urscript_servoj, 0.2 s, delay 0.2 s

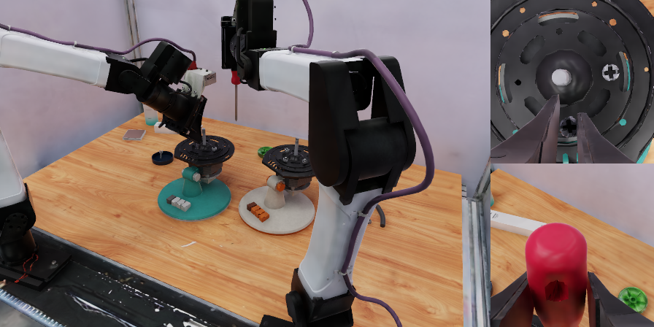R joints 39 84 74 9 9 0, 395 -21 368, 87 50 -2, 50 -87 -1, 28. L joints -39 88 67 -20 -13 -11, 347 63 172, 70 -29 -65, -38 -93 0, 10. Camera -369 -308 585, 81 28 -52, 33 -94 1
servoj([0.6756, 1.4617, 1.2877, 0.1556, 0.1576, 0.0065]) # right
rq_move(172) # right
servoj([-0.6869, 1.5410, 1.1659, -0.3445, -0.2273, -0.1955]) # left
rq_move(226) # left

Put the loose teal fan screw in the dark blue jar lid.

rq_move(255) # right
servoj([-0.6863, 1.5387, 1.1712, -0.3314, -0.2354, -0.2021]) # left
rq_move(243) # left
